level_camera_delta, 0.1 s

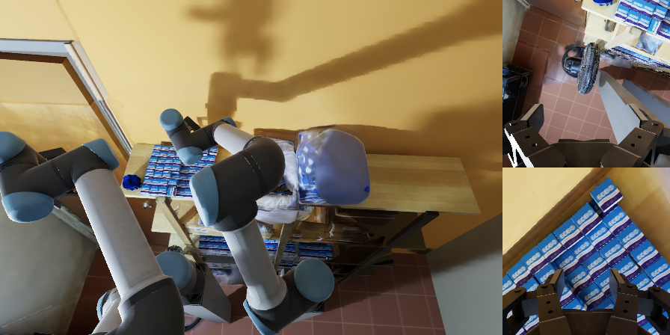R -266 1026 686, 2 98 19, 72 12 -68, 48. L -517 772 341, 0 100 3, 96 0 28, 85. Camera 1126, 0 86 51, 100 0 0

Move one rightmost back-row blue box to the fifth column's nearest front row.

R522528528498547509501 L500500500500500500500
